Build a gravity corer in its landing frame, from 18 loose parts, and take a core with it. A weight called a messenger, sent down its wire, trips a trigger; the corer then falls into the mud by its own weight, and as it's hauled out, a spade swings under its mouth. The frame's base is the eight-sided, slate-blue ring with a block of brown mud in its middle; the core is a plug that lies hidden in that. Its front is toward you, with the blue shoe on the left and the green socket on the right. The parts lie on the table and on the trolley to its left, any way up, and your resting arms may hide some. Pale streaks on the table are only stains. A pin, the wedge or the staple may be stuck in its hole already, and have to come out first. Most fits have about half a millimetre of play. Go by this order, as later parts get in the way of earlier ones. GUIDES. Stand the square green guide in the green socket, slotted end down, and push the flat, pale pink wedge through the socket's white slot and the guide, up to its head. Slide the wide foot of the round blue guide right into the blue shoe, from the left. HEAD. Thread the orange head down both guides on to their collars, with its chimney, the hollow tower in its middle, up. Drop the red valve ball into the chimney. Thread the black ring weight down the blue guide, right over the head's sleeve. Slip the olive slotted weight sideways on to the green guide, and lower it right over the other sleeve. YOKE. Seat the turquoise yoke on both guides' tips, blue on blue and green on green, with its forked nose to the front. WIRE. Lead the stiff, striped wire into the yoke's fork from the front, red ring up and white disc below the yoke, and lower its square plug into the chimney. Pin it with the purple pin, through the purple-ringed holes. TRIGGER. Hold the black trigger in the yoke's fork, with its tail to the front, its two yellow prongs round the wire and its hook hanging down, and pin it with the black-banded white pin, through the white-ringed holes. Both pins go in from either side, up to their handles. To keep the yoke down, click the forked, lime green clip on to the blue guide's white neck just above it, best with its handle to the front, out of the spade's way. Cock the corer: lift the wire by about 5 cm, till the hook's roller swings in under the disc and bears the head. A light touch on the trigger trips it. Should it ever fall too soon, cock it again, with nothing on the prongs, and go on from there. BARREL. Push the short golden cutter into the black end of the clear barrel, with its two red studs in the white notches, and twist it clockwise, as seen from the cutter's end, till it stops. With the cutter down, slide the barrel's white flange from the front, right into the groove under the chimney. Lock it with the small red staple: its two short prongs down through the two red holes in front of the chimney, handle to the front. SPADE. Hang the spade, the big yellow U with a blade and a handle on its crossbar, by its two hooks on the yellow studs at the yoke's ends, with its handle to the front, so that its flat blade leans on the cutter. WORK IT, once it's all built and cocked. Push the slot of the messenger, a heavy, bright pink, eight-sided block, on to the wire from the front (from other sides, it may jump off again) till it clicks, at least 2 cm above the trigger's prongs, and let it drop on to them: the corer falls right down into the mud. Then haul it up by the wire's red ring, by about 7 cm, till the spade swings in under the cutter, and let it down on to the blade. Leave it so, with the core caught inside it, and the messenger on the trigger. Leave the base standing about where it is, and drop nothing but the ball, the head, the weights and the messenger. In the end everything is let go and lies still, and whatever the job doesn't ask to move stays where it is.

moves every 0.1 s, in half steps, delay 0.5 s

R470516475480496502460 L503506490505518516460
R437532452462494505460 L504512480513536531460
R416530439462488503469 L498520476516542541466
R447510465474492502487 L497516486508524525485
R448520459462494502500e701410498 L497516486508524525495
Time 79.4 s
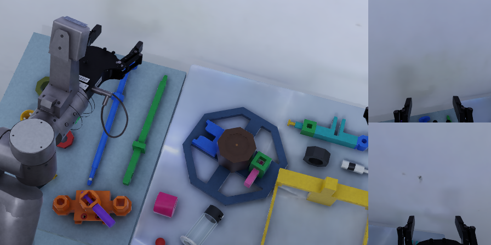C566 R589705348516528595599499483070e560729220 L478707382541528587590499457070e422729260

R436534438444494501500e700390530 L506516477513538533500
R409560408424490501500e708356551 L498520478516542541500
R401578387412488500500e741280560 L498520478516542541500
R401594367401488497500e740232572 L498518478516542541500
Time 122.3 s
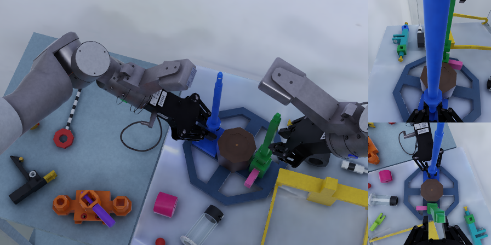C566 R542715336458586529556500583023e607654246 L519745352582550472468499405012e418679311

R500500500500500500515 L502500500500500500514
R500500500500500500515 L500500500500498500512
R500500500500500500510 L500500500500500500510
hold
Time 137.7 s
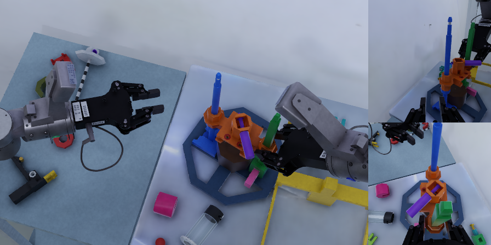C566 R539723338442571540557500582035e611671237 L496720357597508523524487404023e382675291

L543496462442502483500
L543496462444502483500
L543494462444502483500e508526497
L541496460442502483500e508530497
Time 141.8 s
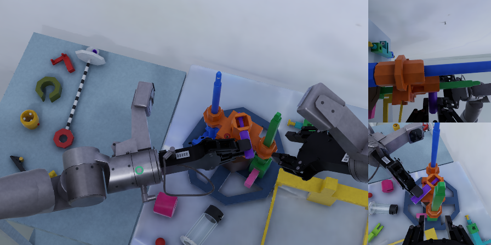C566 R544717335442570540557500582035e613669233 L532718335598495519496400497013e395695292

L504500482
L504500482
L504500482e498520480
L503500486e500524478
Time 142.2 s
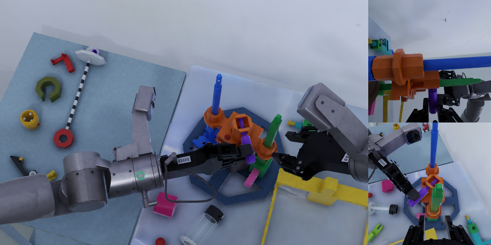C566 R544717335442570540557500582035e613669233 L532718333598496519496400497013e394697290

L503498488
L503500486
L505500484
L504500482
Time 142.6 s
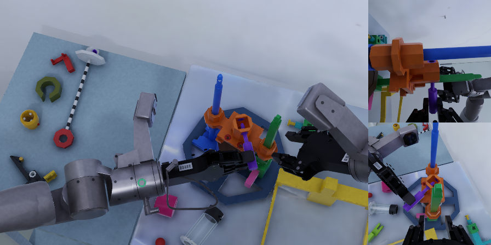C566 R544717335442570540557500582035e613669233 L533718330598496519497400497013e394700288

L504500482e500520480
L502502482e500522478
L503502484
L503502488
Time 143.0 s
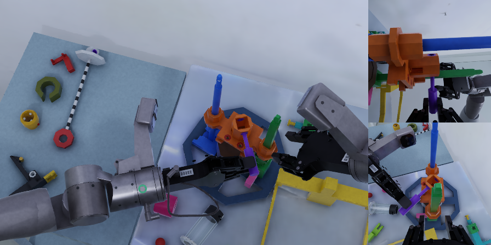C566 R544717335442570540557500582035e613669233 L533718328598495519496400497013e394702285

L501502492
L500502496
hold
hold
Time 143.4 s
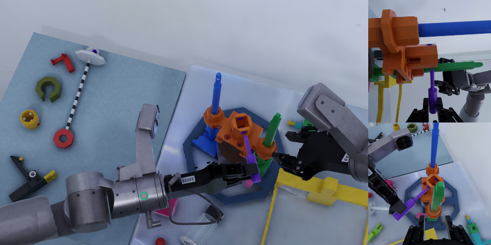C566 R544717335442570540557500582035e613669233 L534718325598495519496400497013e394704283

hold
hold
hold
hold
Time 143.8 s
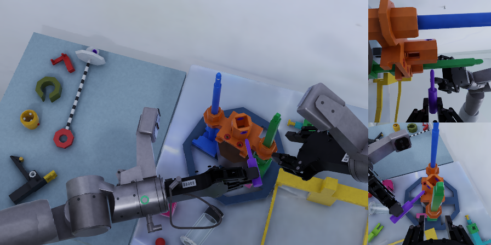C566 R544717335442570540557500582035e613668233 L534718324598495519496400497013e393703284

hold
R493504463495488486500 L472506497507522507490
R487508425487478473500 L443512491511546515490
R467526423487478465500 L408512521516544523490
R454550434486484461500 L395506536519538526490
R427564450489486463500 L390502544519530528490e477450512
R415562468491488467500 L390496548519526528490e483456512
R399548477492488475500 L390494548521524534490
R390536482492488481500 L392494548524522538490
R386520482493486491500 L408492553532520539490
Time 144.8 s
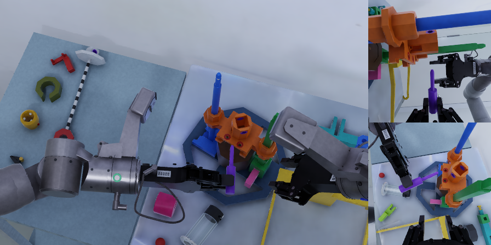C566 R538725320459588525546496589035e610666239 L516721323598512484510401486013e388693287

R384510483494486501500 L425492555536520539490
R399520467492488501500 L449488555542520536490
R409534450488490497500e441478554 L463488558547520532490
R437544450491490495500e453486538 L482492544545526530490
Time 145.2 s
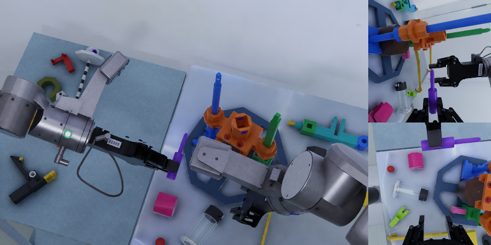C566 R522734316474595519540493592035e602667252 L496723329589536471528409471013e385683290

R456544458496492496500 L492496527541530530490
R477528472 L493506515537532533490
R488514483 L493512507533534533490
Re497468508 L488526499529536535490e534440525
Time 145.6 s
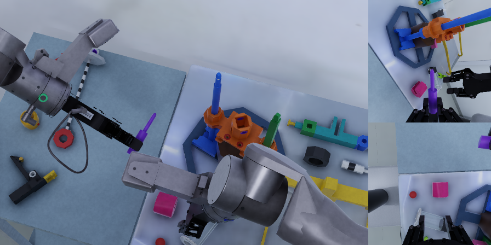C566 R500739308474596509531499595035e590670265 L483723342569569476544435438013e387668297

Re495456509 L482532498528538538490e536438523
R505498506 L466548497524538542490
R501498506 L463556495522538542490
L467570493519542536490
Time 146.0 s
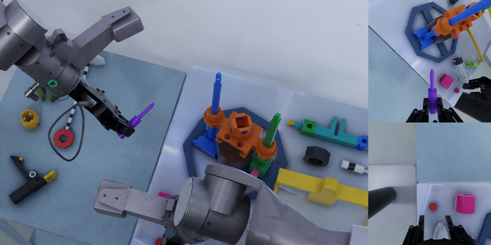C566 R496743304474596507529501596035e586669268 L481725346548586483540461417013e392660301

Re493452509 L475574492517548531490
Re491442509 L487576491512552521490e542482516
R509498507 L499574492509554513490e540490516
L496544498507530509490
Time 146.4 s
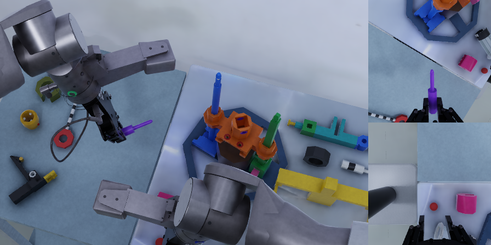C566 R496743304474596507529501596035e585664269 L475734346518598492523488404013e399652305

Re496478502 L495516494500508504490
Re496478502
hold
hold
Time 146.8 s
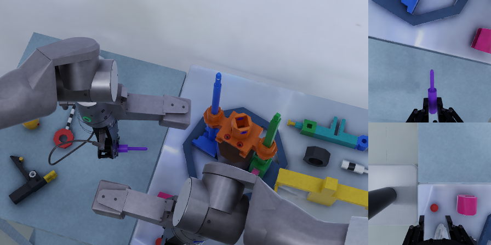C566 R496743304475596507529500596035e584659270 L472749345501600500486500401013e406649308

hold
hold
hold
hold
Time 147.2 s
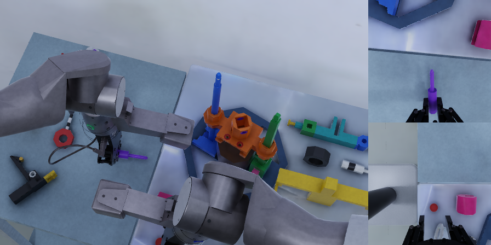C566 R496743304474596507529501596035e584658270 L472751345501600500484500401013e408649309

hold
L502506500
L502512500500500496490
L502516500
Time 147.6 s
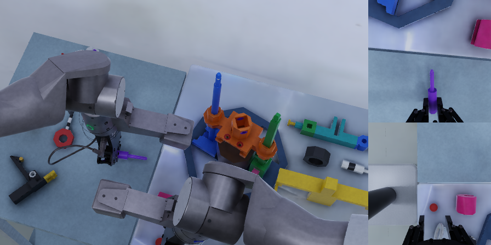C566 R496743304474596507529501596035e584657270 L472751345500600500484500401013e407649309

L500514498498498496490
L502512500
L502514502
L502514500
L502510500
L502504500
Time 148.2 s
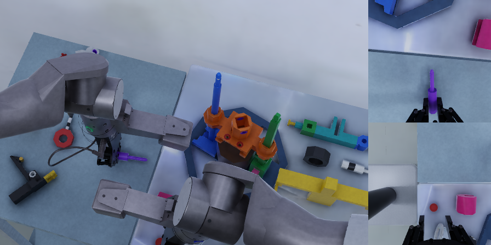C566 R496743304474596507529501596035e584657270 L472753345502600499484499401013e407651309

L500500500
hold
hold
hold
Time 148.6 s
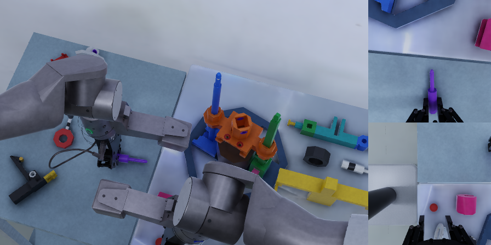C566 R496743304474596507529501596035e583658271 L472755345503600499485499401013e407652309

R494532503502500498495
R486562503502500498495
R486564495
R490546497e477500512
R496522500e485488509
R504506502
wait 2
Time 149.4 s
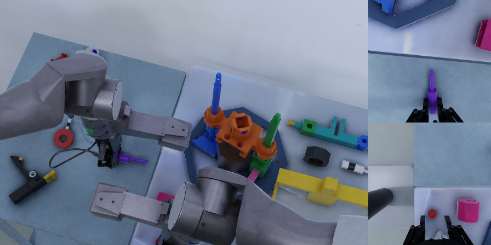C566 R494752304475597508529499596031e581660272 L472755345503600499484499401013e407652309

hold
R500500500500500500469 L500500500500500500514
R500500500500500500469 L500500500500500500512
R500500500500500500481 L500500500500500500510
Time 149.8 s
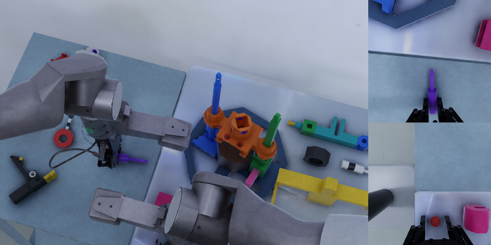C566 R493754304475597508529500596031e579660273 L472755345503600499484499401013e407652309

R500500500500500500484
R500500500500500500484
R500500500500500500484
hold
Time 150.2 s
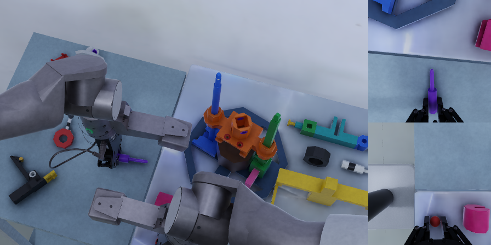C566 R493754304475597508529500596016e579660273 L472755345503600499484499401023e407652309

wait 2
R500478500 L500472502
R500456502 L500446502
R514430523500502500490 L503426514503494486500
R530420541502506500490e513428487 L508420521503490470500
R544414562504512500490e514420481 L511434529502484454500
R555416569504514500490 L513450533503482447500
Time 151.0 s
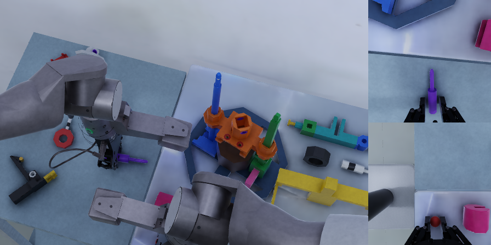C566 R494753304476597507529500596016e579658273 L472754344503600498484499401024e405651308

R559418573502516500490 L509464531503482445500
R557418573502516500490 L511466527503482445500
R557420575504514498490e496434480 L509466527501482448500
R561426577504516498490e490436483 L507466528501482448500
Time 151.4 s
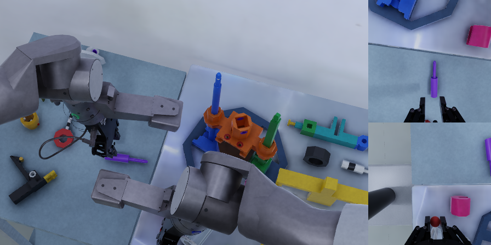C566 R498739310475597507532501595016e581649271 L474739348522598500490502401024e396649303

R568432582504516498490 L507468531501482448500e464540461
R568440584502516500490 L505470532501480448500e471538467
R566446584502518498490 L505470530501480448500
R566448580502518498490 L505472528501482448500
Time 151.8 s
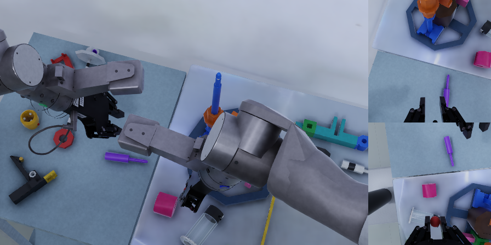C566 R508723323476597510541501591016e583638267 L477732354557582506504505400024e383656294

R543484554502512500490 L500488518499490470500
R527522534502506500490 L494506505499496494500
R509530509
R504516502
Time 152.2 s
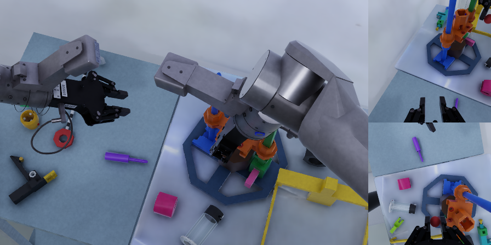C566 R521711338478597513551501586016e581630265 L480723360583553517518502402024e377662287

hold
hold
hold
hold
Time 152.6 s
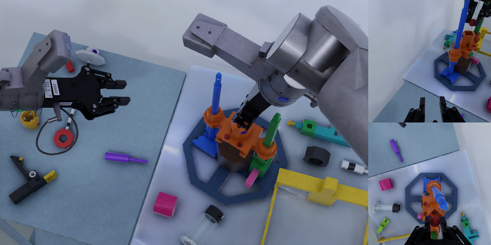C566 R528711346479597515556500583016e579630266 L480722362588542521523500403024e376664286

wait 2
R500506500
R500512500
R500516498
R500516498
R500516496
R500510498
R500506498
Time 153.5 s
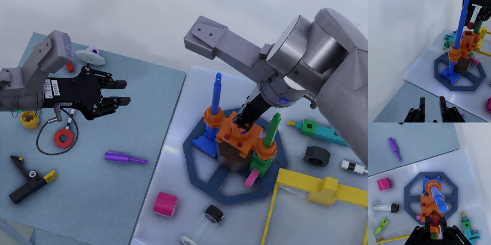C566 R528713346479597515556499583016e579631267 L480722362588542521523500403024e376664286

Re496490498
Re496490498
R502496500
R500496500
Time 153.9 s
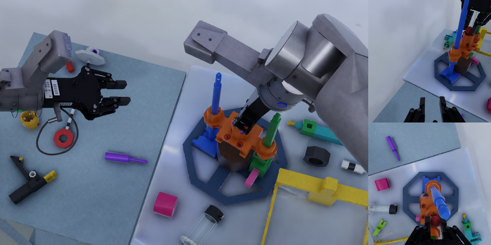C566 R528715346479597515556500583016e579632267 L480722362588542521523500403024e376664286

hold
hold
hold
hold
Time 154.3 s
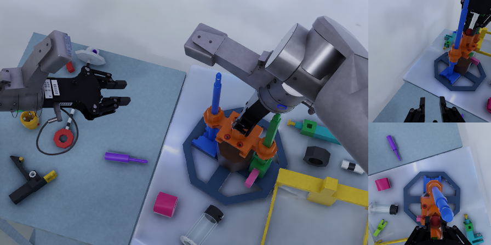C566 R528716346479597514556500583016e578632267 L480722362588542521523500403024e376664286

hold
R500500500500500500514
R500500500500500500508
R500500500500500500506
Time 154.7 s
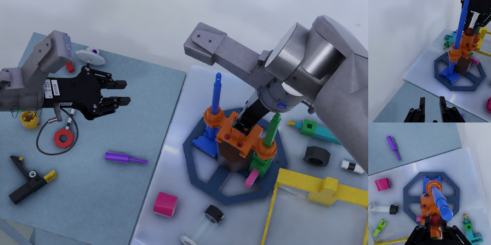C566 R528715346479597515556500583016e578632267 L480722362588542521523500403024e376664286

hold
hold
hold
hold
hold
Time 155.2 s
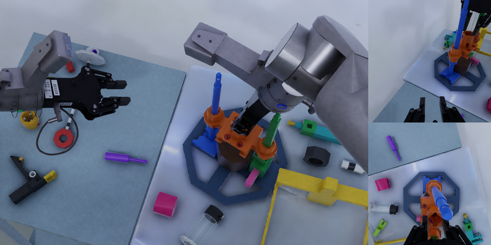C566 R528715346479597515556500583024e578631267 L480722362588542521523500403024e376664286

R506474497
R511446493
R524416502510498501500
R533402509518496502500
R545398514522496504500
R554402517524496504500
R571464508514502501500
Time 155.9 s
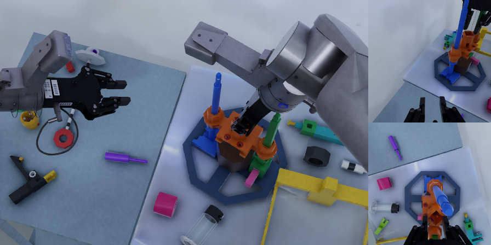C566 R528711345478597514555500583024e579629265 L480722362588542521523500403024e376664286

R582520496504506500500
R575574485492502501500e545544490
R561592482488498505500e540556500
R549600483491488515500
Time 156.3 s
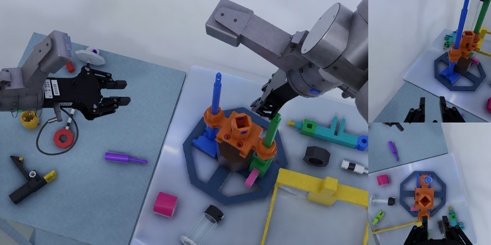C566 R538691348476593528553488584024e586624257 L480722362588542521523500403024e376664286

R557598487496480518500
R569598488500480518500
R571596489502480518500
R565598486499484514500
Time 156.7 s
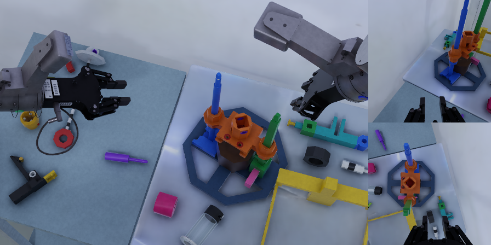C566 R551701346475593526553491584024e593628253 L480722362588542521523500403024e376664286

R563602484497488510500
R549592481495490509500e507566509
R543582482494494505500e505560508
R519546490
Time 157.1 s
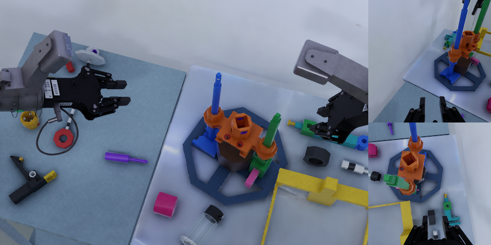C566 R563721344458588521537496593024e600641253 L480722362588542521523500403024e376664286

R506518495
hold
hold
hold
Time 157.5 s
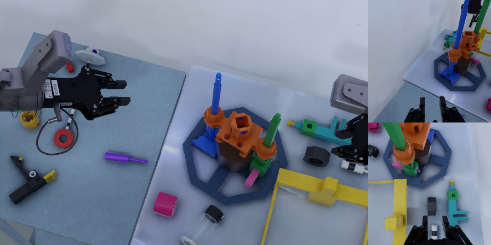C566 R572737341453587516531499595024e601650254 L480722362588542521523500403024e376664286

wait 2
R486528503500500500508
R473556509500500500508
R470558505498500500506
R478542502
R490520503
R496508500
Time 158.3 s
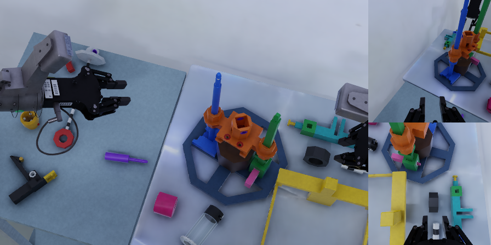C566 R572739341453586517532499595026e601654255 L480722362588542521523500403024e376664286

hold
hold
hold
R500498502500500502467
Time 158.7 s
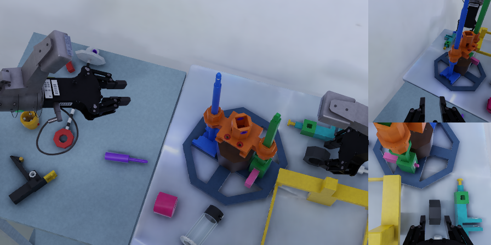C566 R568748342453587515531500595032e599658257 L480722362588542521523500403024e376664286

R500498500500500502467
R500500500500500500480
R498500500500500500481
R498500500500500500481
R500500500500500500481
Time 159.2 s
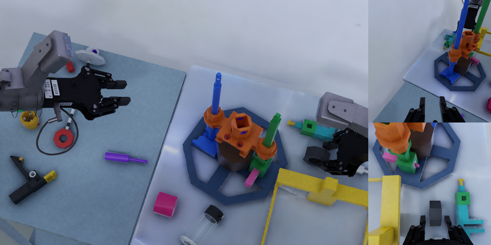C566 R568748342452586516531500595020e599658258 L480722362588542521523500403024e376664286

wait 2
R500478500 L502498500504500480500
R500456500 L502494502508502461500
R489422511511502515490 L498510498508502457500
R478402518521504528490 L500514496508500457500
R472390523530508539490 L500516496504500476500
R466386523532510545490 L500516496
R475388514534512547490
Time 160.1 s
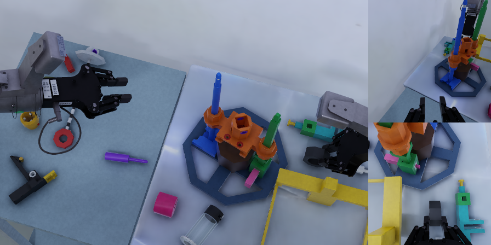C566 R567743342451585516531500595020e601657255 L480719363595523522523501403024e377667287

R485392507536514547490e540536428
R498398496534516547490e537540420
R503402490534520547490
R504418480530524547490
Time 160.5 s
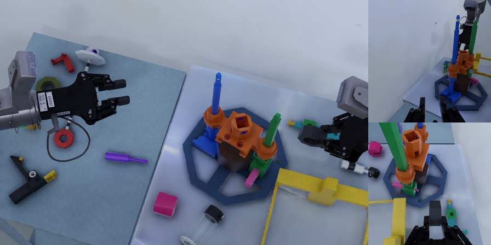C566 R560721346431563534538491592020e607657245 L480721362597509523523500403024e379671288

R499428472527526548490
R483444471519526549490
R469452473513526549490
R452462478505526552490
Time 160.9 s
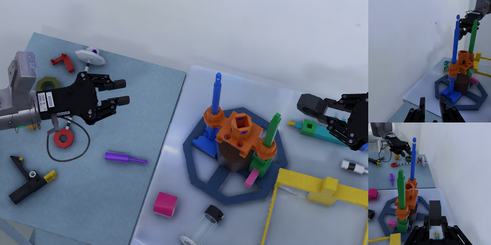C566 R559703347422532553551483585020e613661233 L480721362597509523523500403024e379671288

R444466483499524554490
R435468488495520555490
R433468494491518555490e490540519
R434468498487516555490e487542529
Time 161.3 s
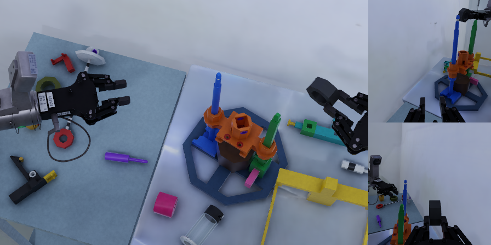C566 R557689343430496571571493570020e616666222 L480720362597509523523500403024e379671288

R438468500485514558490
R438468504483512556490
R438466506483512556490
R442466505483510556490
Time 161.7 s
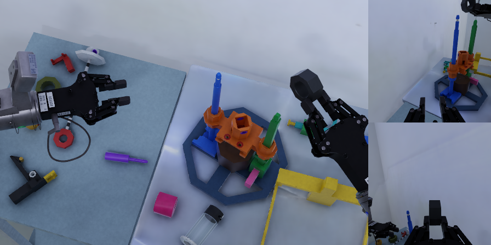C566 R545682342453473584579529554020e615672223 L480720362597509523523500403024e379671288

R444470507481508556490
R451476511479508554490e449560557
R449480511479508554490e439570554
R453494514477510556490
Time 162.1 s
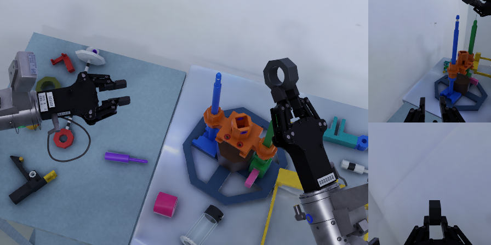C566 R535676343475470592566565539020e610680233 L480720362597509523523500403024e379671289

R453504516477510554490
R451516519475512553490e404566551
R450528519475514551490e391574542
R463546513481510536490
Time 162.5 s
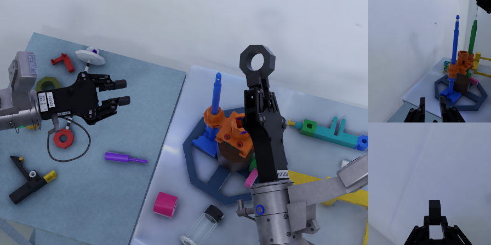C566 R526674346493480598538590521020e599689245 L480720362597509523523500403024e379671289

R479556508490504519490
R496538504497502506490e473546472
R500516502e482534478
R504502500
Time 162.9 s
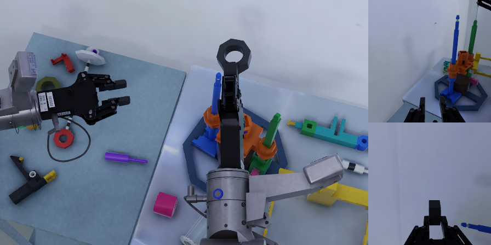C566 R518677349505496600508600504020e587699252 L480720362597509523523500403024e379671289

hold
R504496502
R502496502
hold
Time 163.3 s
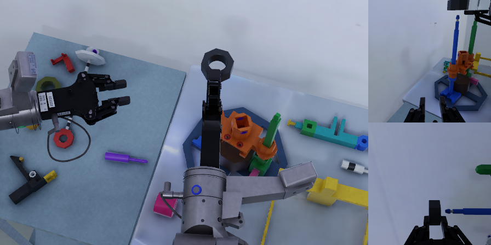C566 R515684350507500600501600500020e578707252 L480720362597509523523500403024e379671289

hold
hold
hold
R502506498
